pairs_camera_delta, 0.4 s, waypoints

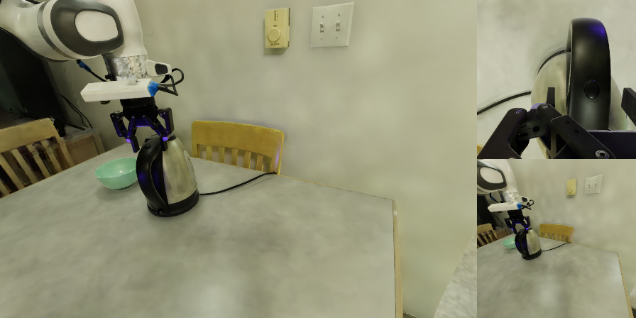R -224 -26 599, 7 89 44, -100 4 8, 71. Camera 443, -7 -89 -45

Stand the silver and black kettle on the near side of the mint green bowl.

position x=+2 y=+5 z=+12 rotation rx=+0.5 ry=-0.2 rz=+0.4 grip=-40
